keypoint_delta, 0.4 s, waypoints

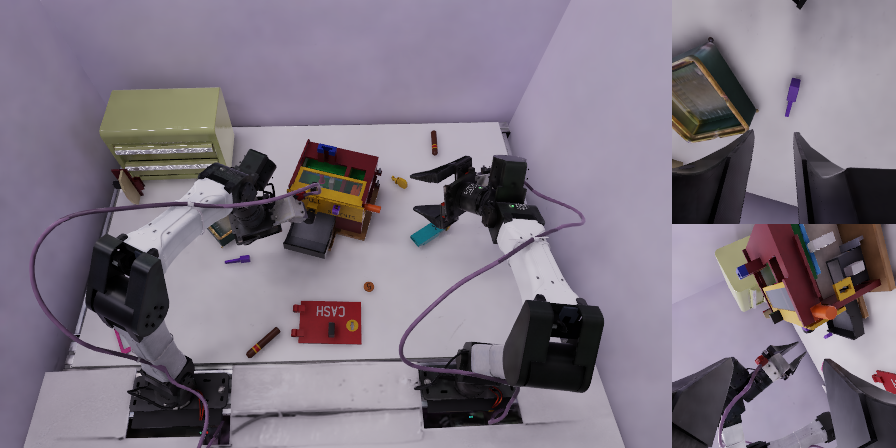R 188 735 518, -60 49 64, 20 86 -47, 75. L -193 842 470, 9 98 19, 30 15 -94, 33. Camera 958, 1 86 51, 100 -1 0

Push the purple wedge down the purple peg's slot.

R500500500500500500500500501 L493531513473499457489511470
